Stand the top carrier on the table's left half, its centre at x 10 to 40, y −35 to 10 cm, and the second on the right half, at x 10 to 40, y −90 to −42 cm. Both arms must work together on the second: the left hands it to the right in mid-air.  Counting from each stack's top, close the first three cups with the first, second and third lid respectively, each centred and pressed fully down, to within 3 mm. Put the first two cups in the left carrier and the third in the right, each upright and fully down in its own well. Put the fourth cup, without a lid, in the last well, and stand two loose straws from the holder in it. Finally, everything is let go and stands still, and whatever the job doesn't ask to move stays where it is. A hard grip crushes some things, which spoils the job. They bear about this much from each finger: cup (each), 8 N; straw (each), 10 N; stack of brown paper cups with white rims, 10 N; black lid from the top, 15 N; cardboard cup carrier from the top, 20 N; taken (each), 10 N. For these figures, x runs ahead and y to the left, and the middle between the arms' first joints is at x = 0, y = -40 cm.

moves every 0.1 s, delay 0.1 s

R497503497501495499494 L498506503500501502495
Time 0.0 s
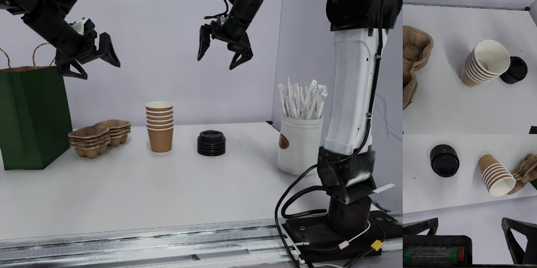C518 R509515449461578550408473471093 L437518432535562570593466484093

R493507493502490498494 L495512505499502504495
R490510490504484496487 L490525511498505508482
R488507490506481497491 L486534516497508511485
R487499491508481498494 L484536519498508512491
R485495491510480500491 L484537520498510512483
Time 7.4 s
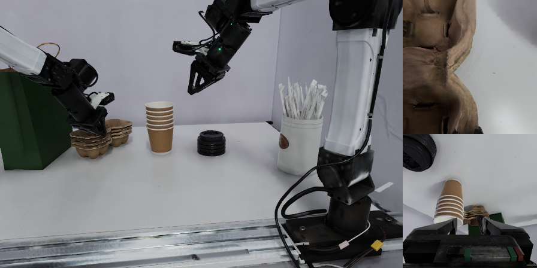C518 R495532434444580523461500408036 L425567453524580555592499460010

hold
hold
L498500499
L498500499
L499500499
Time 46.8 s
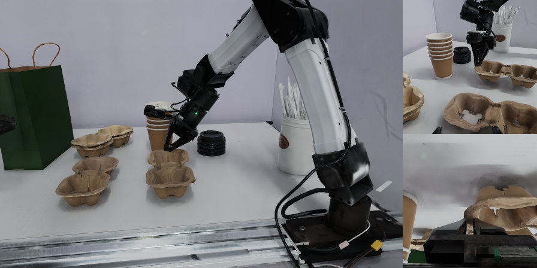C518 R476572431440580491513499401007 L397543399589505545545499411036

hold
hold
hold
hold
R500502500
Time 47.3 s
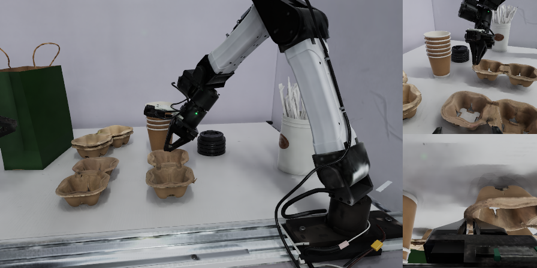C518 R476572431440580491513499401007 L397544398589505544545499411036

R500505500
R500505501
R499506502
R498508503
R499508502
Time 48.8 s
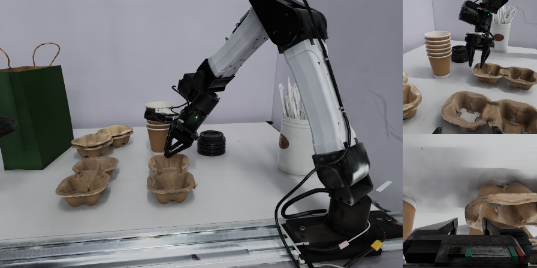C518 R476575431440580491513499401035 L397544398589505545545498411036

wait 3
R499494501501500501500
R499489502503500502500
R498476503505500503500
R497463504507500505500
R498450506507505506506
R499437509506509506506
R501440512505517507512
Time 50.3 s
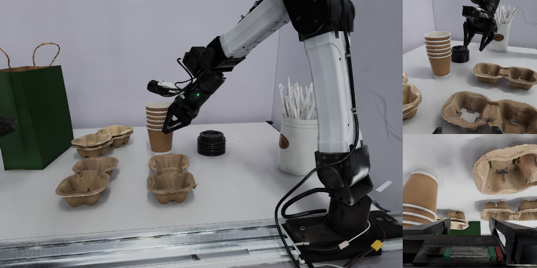C518 R477557435434574510489503401057 L397544398589505545545498411036

R505464524505531507514
R504462524505531508508
R503463522505531508525
R503465520505530508520
R503468521505531508513
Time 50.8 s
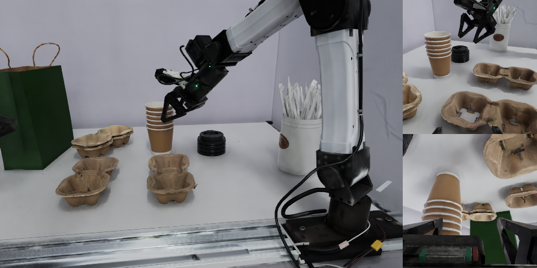C518 R479550442437571532456501410085 L397544398589505545545498411036

R503470524506531508500
R501478523506525507500
R500483521506519506500
R498486519506514505500
R497491517506510504500
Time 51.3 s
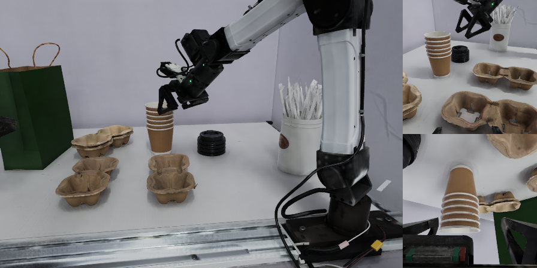C518 R479547447444567548435499424091 L397544398589505545545498411036

R495494515505508503500
R494496514505507502500
R494495513505507502500
R494493513506506502500
R494489511506505503500
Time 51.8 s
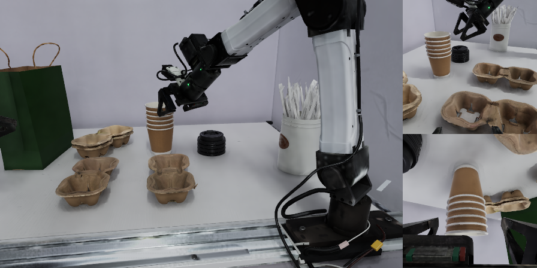C518 R479550450446567551430498429091 L397544398589505545545498411036

R495487509506504503500
R495485508506504503500
R496486507505504502500
R496487506505503502500
R496487506505503502500
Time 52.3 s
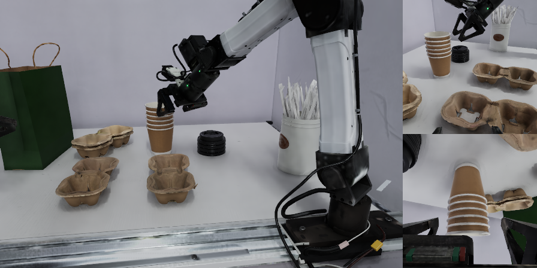C518 R478550451446566552429498430091 L397544398589505545545498411036

R496487506505502502500
R497489505504502501500
R498491504503501501500
R499493503
R499496501
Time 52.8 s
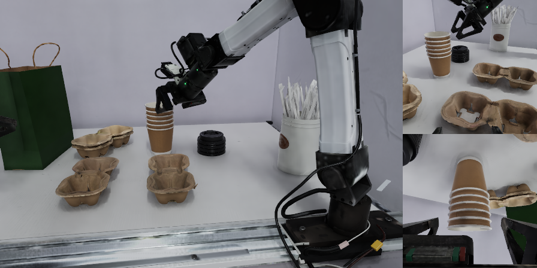C518 R477548452447564556427500431091 L397544398589505545545498411036

hold
hold
hold
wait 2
R496501504
R491502510
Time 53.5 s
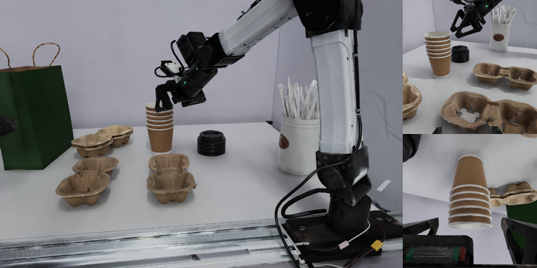C518 R477547453447563557427500432091 L397544398589505545545498411036

R485504516
R482512519
R489516513497500498500
R491515510497500497500
R492511508497500497500
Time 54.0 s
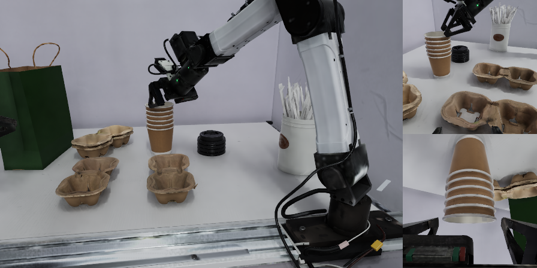C518 R471546459446561558427500432091 L397544398589505545545498411036

R491508510498500498500
R494510507498500498500
R497513504497500497500
R497513504496500497500
R496511505497500497500
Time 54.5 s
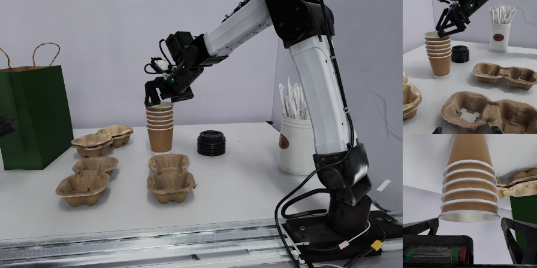C518 R468545463446560558427500432091 L397544398589505545545498411036

R496511505497500497500
R498510503497500497500
R499509502497500497500
R500509500497500497500
R502510499497500497500
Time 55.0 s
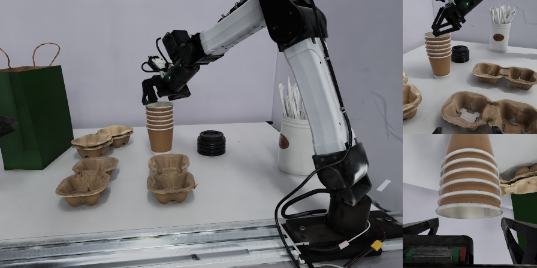C518 R466544465445560558427500432091 L397544398589505545545498411036

R502512498497500497500
R502514498497500497500
R502513498497500497500
R502513498497500497500
R502512498497500497500
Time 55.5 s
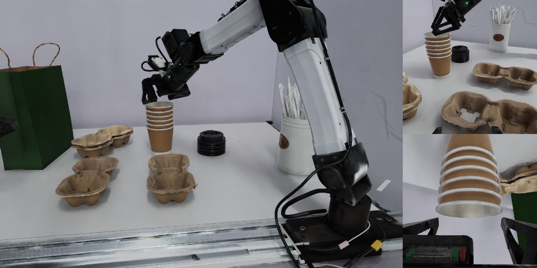C518 R466544465446561558427500432091 L397544398589505545545498411036

R502508499
R501504499
hold
R500498501
R500498501
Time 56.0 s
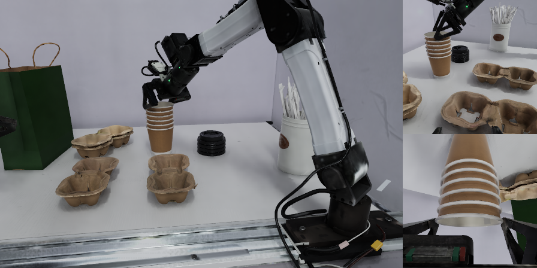C518 R466547464447564556427500432091 L397544398589505545545498411036

R500498501
R500498501
R500498501
R500498501
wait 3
R500500500500500500493
R500500500500500500493
R500499500500500500495
hold
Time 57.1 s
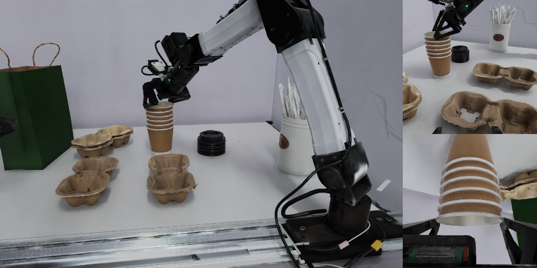C518 R466547465447563557427500432088 L397544398589505545545498411036

hold
hold
R500500500500500500507
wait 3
R501497499
R502494498498500499500
R502483498
R502473498
R502464498
R503459497
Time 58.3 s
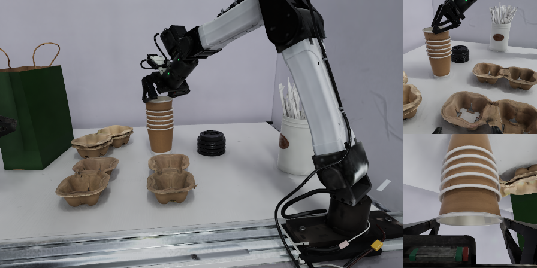C518 R466542465447564556427500432088 L397544398589505545545498411036

R503460496
R504459496499500499500
R505462495
R505467495498500498500
R500470492497499498500
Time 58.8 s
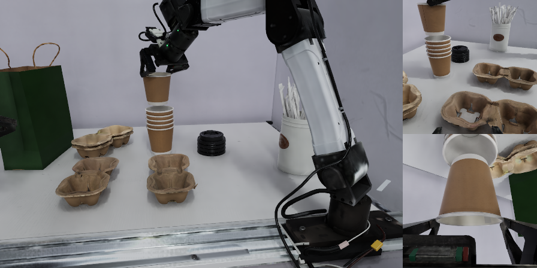C518 R465521466446561558427500432088 L397544398589505545545498411036

R497478488496498497500
R488496477496495496500
R480511466495492496500
R481519467495493495500
R480520465497492496500
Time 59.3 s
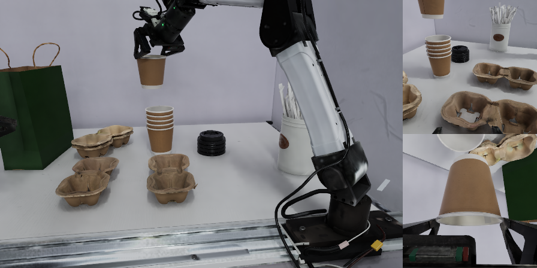C518 R461512461443561556430500428088 L397544398589505545545498411036

R481516466498492498500
R479517463499492499500
R475507460501491502500
R473497460503491505500
R474492461504491506500
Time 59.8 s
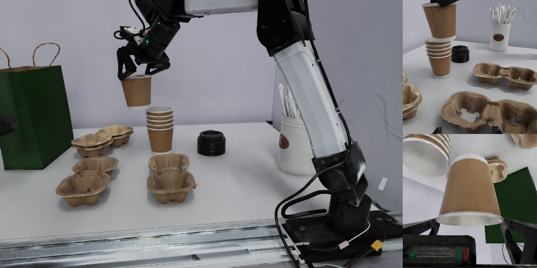C518 R452525447442568545439500421088 L397544398589505545545498411036

R483488474504494506500
R483490475504494506500
R482493473503494505500
R478498466503492504500
R482495471503494504500
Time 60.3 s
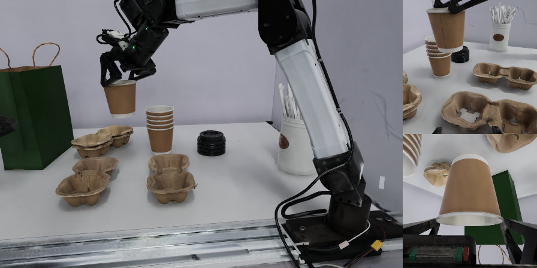C518 R443527436437566540447500416088 L397544398589505545545498411036

R482498471502493504500
R482502473502494504500
R479506470502493504500
R479517469502493503500
R481526472502494503500
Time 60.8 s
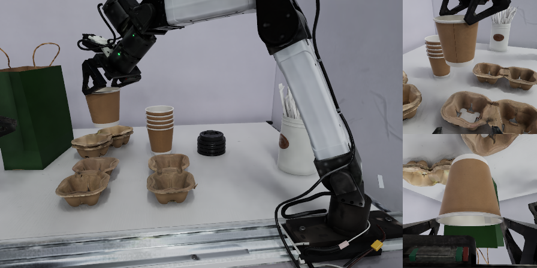C518 R435530425432565534455500411088 L397544398589505545545498411036

R485532480501495503500
R490523490501497503500
R492518496502499504500
R493517498502499504500
R495524497
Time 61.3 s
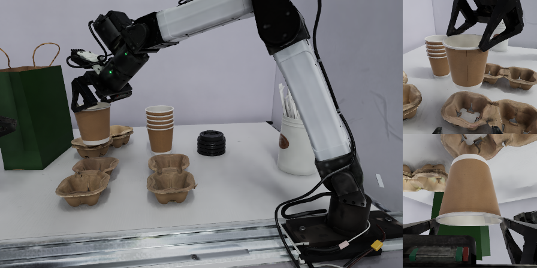C518 R432539418430564531459500409088 L397544398589505545545498411036

R497524497
R496521497
R496519497
R497519497
R497519497
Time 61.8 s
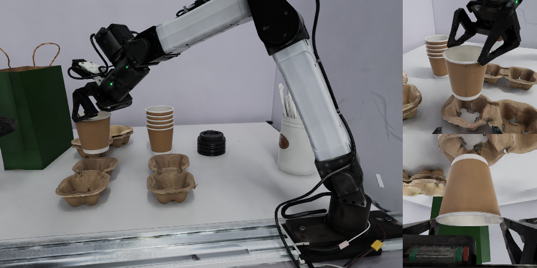C518 R431545418429563531459500409088 L397544398589505545545498411036

R498519496
R498519496
R499517496
R499514496
R500512496
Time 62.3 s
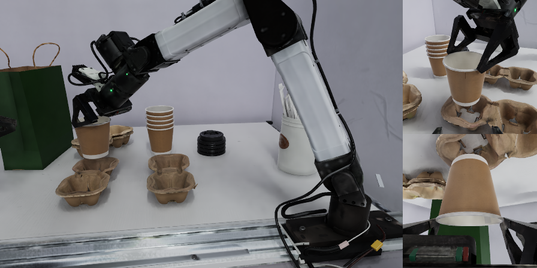C518 R431548418429563531460500409088 L397544398589505545545498411036

R500510496
R500511496
R500511496
R500510496
R500506498
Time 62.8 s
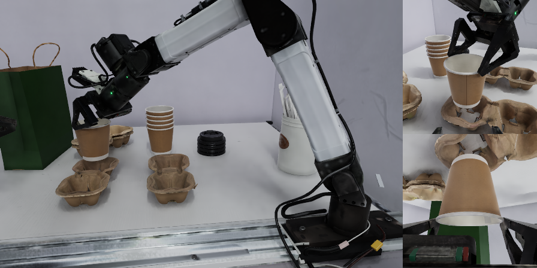C518 R431549418429563531460500408088 L397544398589505545545498411036

R500502500
hold
hold
hold
hold
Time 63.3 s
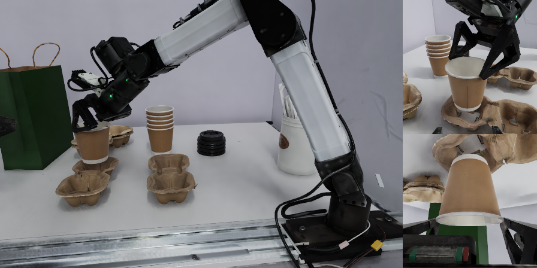C518 R430550417429563531460500408088 L397544398589505545545498411036

R500506501
R499512501
R499520501
R500524501
R500521501
R499513502
R497507502
